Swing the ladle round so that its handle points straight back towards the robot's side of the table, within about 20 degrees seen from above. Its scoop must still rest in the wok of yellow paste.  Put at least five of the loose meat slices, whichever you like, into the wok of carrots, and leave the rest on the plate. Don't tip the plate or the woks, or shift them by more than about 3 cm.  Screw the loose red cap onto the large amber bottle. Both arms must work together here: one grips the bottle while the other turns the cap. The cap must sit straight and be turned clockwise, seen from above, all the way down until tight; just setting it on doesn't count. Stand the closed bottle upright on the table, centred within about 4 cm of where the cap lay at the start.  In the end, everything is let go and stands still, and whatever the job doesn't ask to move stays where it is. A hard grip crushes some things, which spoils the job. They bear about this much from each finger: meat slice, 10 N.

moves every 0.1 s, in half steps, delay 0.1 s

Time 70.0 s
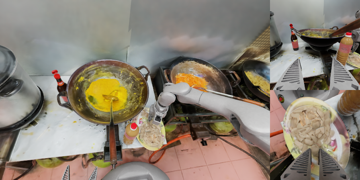C555 R562712334501600497405502530025e613594281 L469666262504535594600499496105e475592110

R493490505
R494492503
R496494501
R496496501
hold
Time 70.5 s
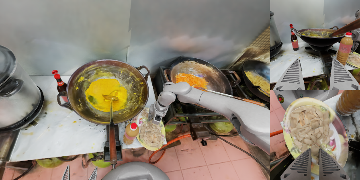C555 R561712334501600497405502530025e613593281 L469666262504535594600499496105e475592110

hold
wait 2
R510456501
R522410501
R537380511506500499500
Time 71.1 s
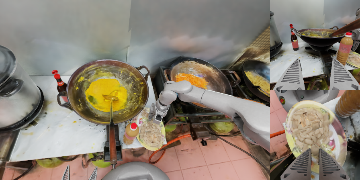C555 R563704333501600496405502530025e617588281 L469666262504535594600499496105e475592110

R543372512510502499500
R553372513514502500500
R561376514514502498500
R570380522516502498500
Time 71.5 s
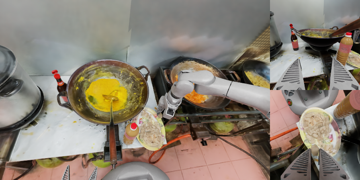C555 R571679335501600504405500530025e631573278 L469666262504535594600499496105e475592110

R575384526516504498500
R586394532516504498500
R592400537516502498500e555442455
R599418542514502498500e546452458
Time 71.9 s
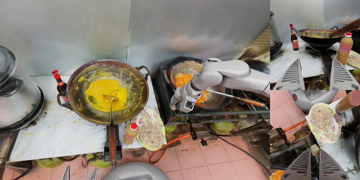C555 R587659340503599514405499532025e643562270 L469666262504535594600499496105e475592110

R597422556516500500500
R608454565516502498500
R616480568514502498500
R610514570512502500500
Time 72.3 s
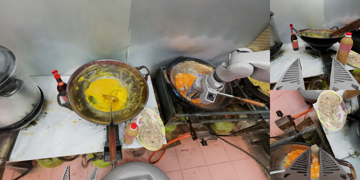C555 R604648351504597524405496532025e650558265 L469666262504535594600499496105e475592110

R605540571512502500500
R593578561510502497500
R581598556510502497500
R560616545506502499500
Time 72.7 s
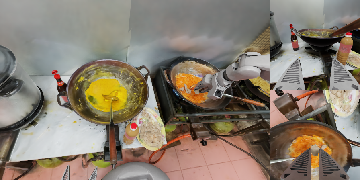C555 R625658368504594535405492532025e651565264 L469666262504535594600499496105e475592110

R549626539502502498500
R531608522
R519586509e482550514
R510550499498500498519e493532505
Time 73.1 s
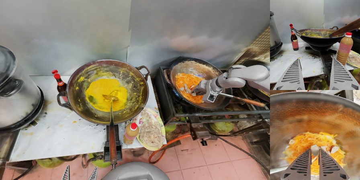C555 R631675375505593537406492532025e648573267 L469666262504535594600499496105e475592110

R506530489498500500519
R505512493498500500511
R506510497
R505510495
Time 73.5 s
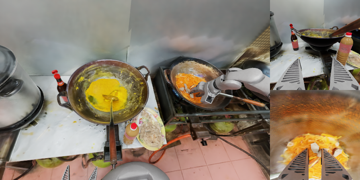C555 R631678375505593537406492533042e647576268 L469666262504535594600499496105e475592110

R501510492
R503508494
R503504496
R502502498
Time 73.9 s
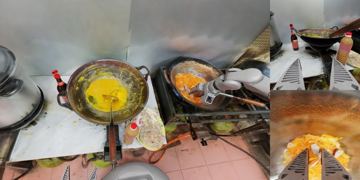C555 R631679374505593536406492533042e648575267 L469666262504535594600499496105e475592110

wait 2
R490458483
R478416467
R453390457496490497500
R436390449491482495500
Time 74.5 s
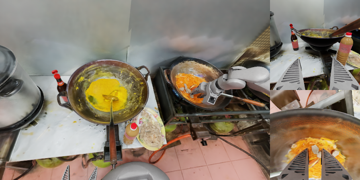C555 R628668367506594533405495531042e650571266 L469666262504535594600499496105e475592110

R416406438487476494500
R406420437487476494500e486466510
R394440433487476494500e477472517
R391460428485476494500
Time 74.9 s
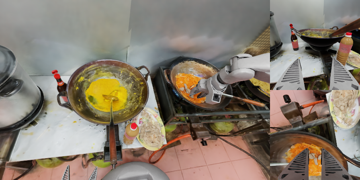C555 R613655354506597525402502517042e649564266 L469666262504535594600499496105e475592110

R386478430484476496500
R384490434484476496500
R384510436484474496500
R383526438484474496500e432476537
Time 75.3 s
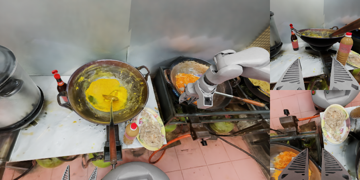C555 R591653340506599514400506501042e641559271 L469666262504535594600499496105e475592110

R389552438482476498500e424490540
R394560451484476498500
R403582454484476500500
R409598455482474500500
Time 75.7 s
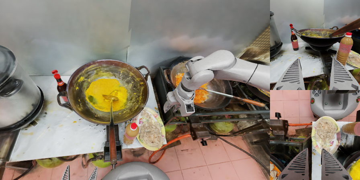C555 R568665328506600502402506482042e624562280 L469666262504535594600499496105e475592110

R426612464482474500500
R432620468482476502500
R446628470486482502500
R455632472490486501500
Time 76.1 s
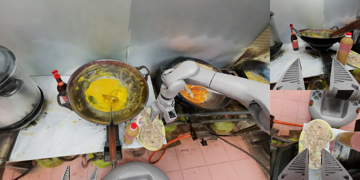C555 R556688323506600493406504466042e608578284 L469666262504535594600499496105e475592110

R469604476494494501500
R479578479
R487538492
R490512499
